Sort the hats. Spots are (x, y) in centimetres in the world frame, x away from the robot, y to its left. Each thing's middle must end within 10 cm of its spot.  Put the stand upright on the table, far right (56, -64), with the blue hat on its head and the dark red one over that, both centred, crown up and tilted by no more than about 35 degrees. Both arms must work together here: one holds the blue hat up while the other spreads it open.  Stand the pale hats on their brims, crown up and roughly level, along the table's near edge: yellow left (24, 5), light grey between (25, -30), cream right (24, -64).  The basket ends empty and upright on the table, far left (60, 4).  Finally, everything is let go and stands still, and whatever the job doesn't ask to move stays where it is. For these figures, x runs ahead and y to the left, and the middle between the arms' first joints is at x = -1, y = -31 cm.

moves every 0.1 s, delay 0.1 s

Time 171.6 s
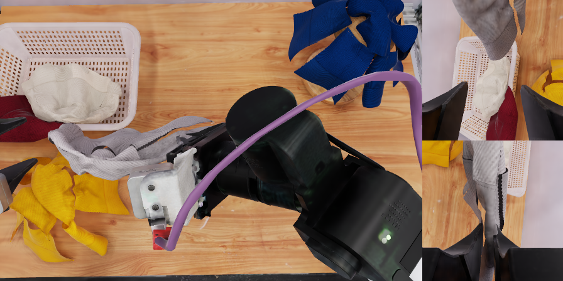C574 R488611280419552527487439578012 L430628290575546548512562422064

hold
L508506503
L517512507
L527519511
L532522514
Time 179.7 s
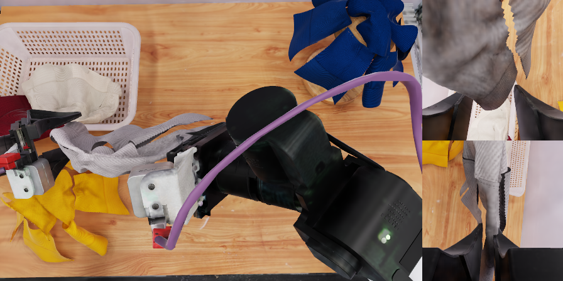C574 R488611281419552528488439578012 L445638298588530537512561422048

R500498499
R500498499
R500498499 L499501501500499501460
R500497499 L499500501500499501460
R500497499 L499500501500499501464
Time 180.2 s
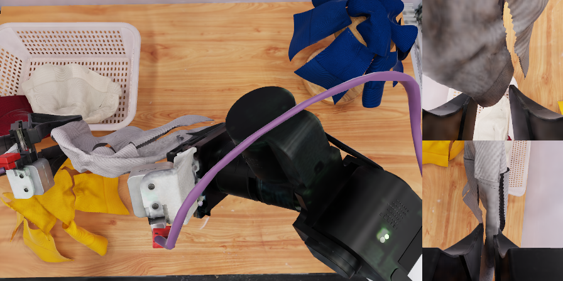C574 R488612281419552528487439578012 L445638298588530537512561422031

R500497499 L499500501500500501474
R500497499 L499500501500500501474
R500497499 L499500501500500501474
R500498499
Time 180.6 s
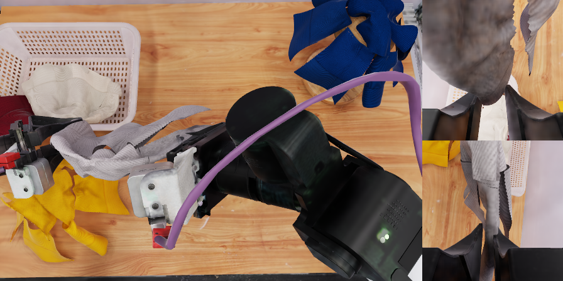C574 R488611281419552528488439578012 L445638298588530538513561422026

L500502500
L500502500
L500502500
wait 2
L501505494499498499490
L502508488497497498490
L504512482496495496490
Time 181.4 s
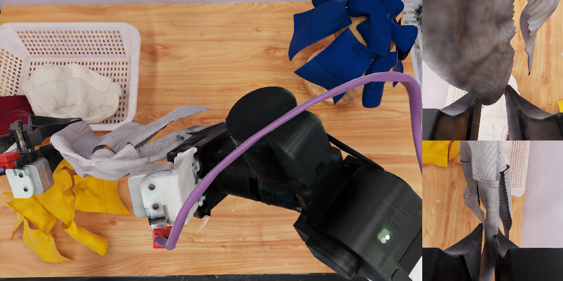C574 R488611281419552528488439578012 L445638297587530538513560421026

R500498500 L505514478495494495490
R499497501 L504513480496494496490
R498497503 L504511484496495496490
R497496504 L503508490497497496490
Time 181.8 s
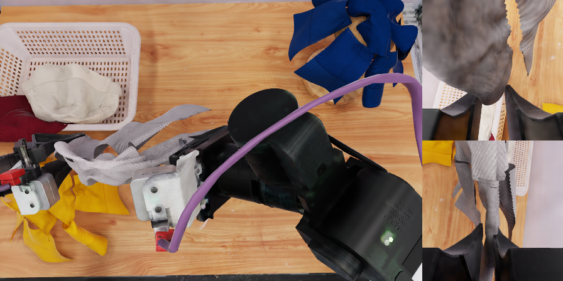C574 R489612280420553527486440579012 L446641292586529542519558421026

R497496504 L503507493497499497490
R497496504 L503507495497500497490
R498497504 L503507495497501498490
R498497504 L503507495497501498490
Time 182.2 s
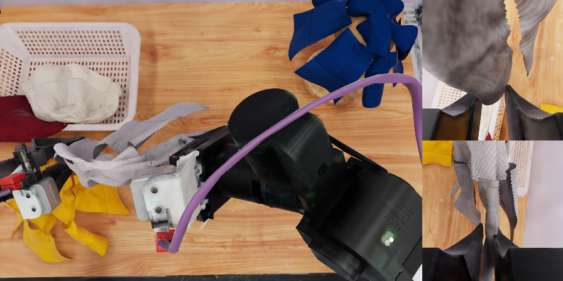C574 R489612280419553527487440579012 L446641291585528544522558421026

R498497504 L503507494497501498490
R498497504 L504507494497501498490
R498497504 L503506495497501498490
R498497503 L502503496
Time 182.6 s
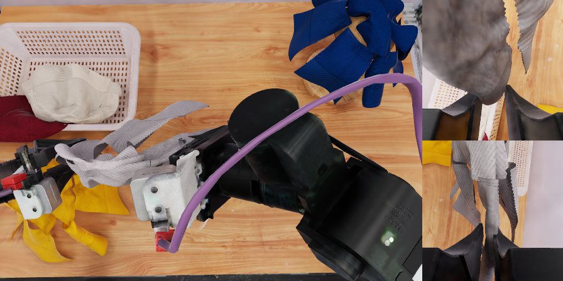C574 R489612280420553527487440579012 L446642290586528543522556420025

R497497503 L502501498
R497497503 L502500498
R498497503 L502500498
R498497503 L502500498
R498497502
R498498502
R498497501
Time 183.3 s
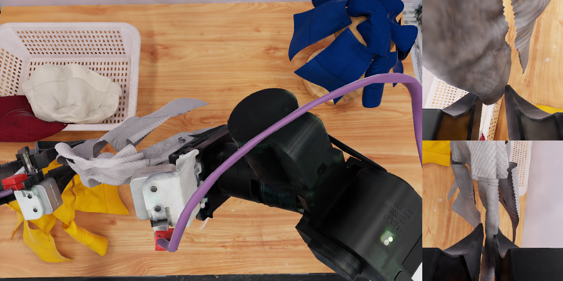C574 R489612280420553527487439579012 L447643290586528543523555420025

R498498501
R498498501
R499498500
hold
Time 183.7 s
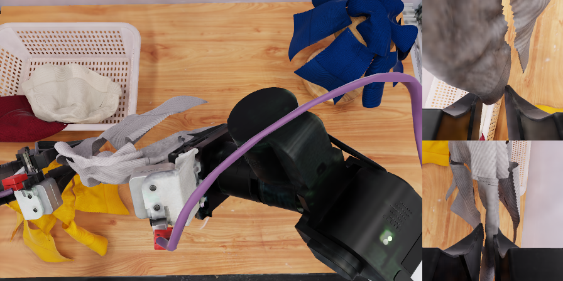C574 R488611280420552528487439578012 L447643290586528543523555419025

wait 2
L499496505502502501490
L498492512503503502490
L497488518505504503490
L496485523506505504490
R501502498 L496486521507505504490
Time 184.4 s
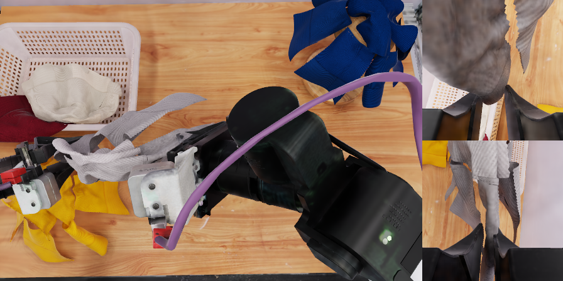C574 R488610281419551529489438578012 L446642292586529541520555419025

R501504496 L497487518507505504490
R503507495497499497490 L498492513505503504490
R503508494496499497490 L498494509504502503490
R503509494496499497490 L498495508504501503490
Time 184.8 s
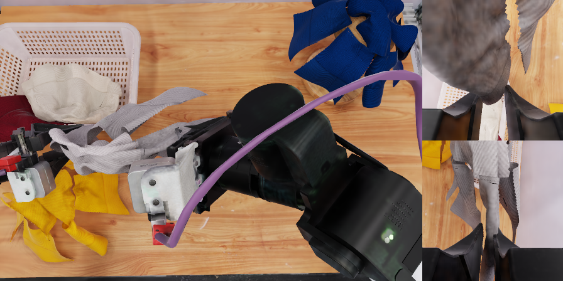C574 R488609283418549531490436576012 L446639296587530538516557420025

R502509494496499497490 L497496508504500502490
R502509495497499497490 L497496509504500502490
R502508495497499497490 L497495510505500502490
R502508496497499497490 L497495509504500502490
